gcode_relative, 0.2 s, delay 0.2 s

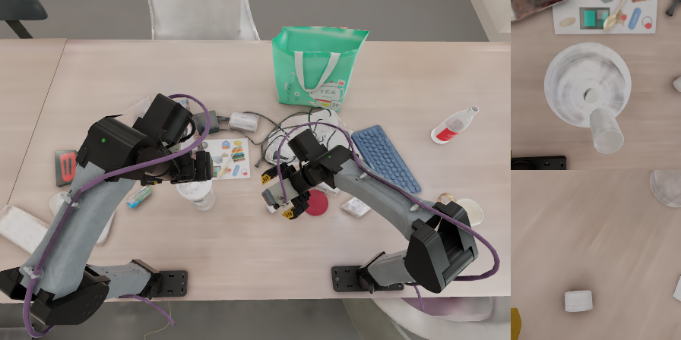R 218 -47 113, -17 60 -78, 83 51 21, 92. L 234 174 276, 22 -10 -97, 4 -99 11, 92. Camera 4 21 850, 37 -2 -93, -3 -100 1

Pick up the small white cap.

T1 G91 G1 X5.5 Y-6.9 Z-28.1 A-0.1 B2.7 C-1.5 S93.0
T2 G91 G1 X-0.1 Y-0.4 Z0.0 A0.0 B0.0 C0.0 S93.0
